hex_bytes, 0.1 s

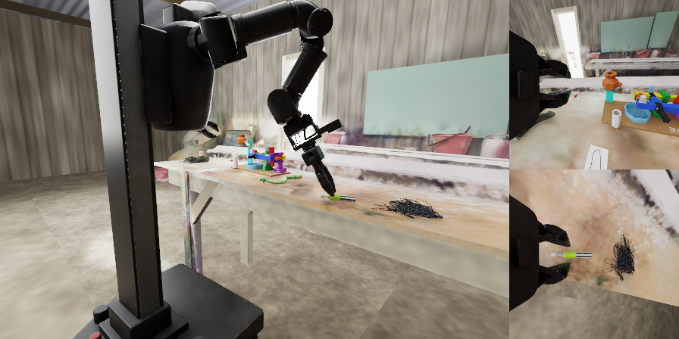R 264 230 841, 47 86 -19, -38 0 -93, 42. L -221 64 1506, 60 45 66, -31 89 -33, 28. Camera 258, 0 18 98, 100 0 0

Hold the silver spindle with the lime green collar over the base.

8007FA80F8008008008F8800800800800800800B0A
